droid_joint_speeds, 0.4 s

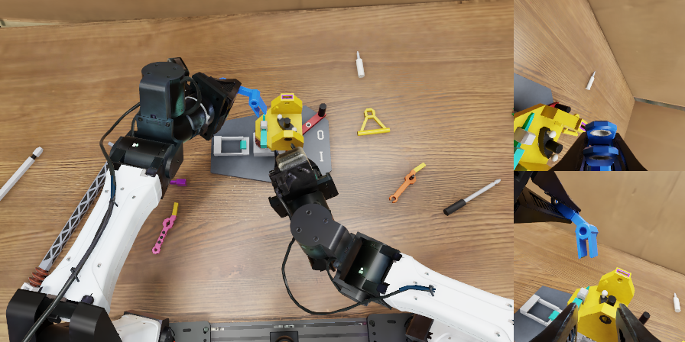R joints 57 71 34 18 41 -2, 292 -7 232, 94 26 -20, 30 -93 23, 26. L joints -14 86 63 -10 20 -74, 417 82 238, 68 -53 -50, 34 -38 86, 16. Camera 34 27 900, 33 2 -94, -4 -100 -4

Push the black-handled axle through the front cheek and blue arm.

[-0.35, -0.30, 0.25, -0.96, -0.64, 0.41, 0.72, -0.26, 0.06, -0.70, 1.32, -0.35, 0.05, 1.00]
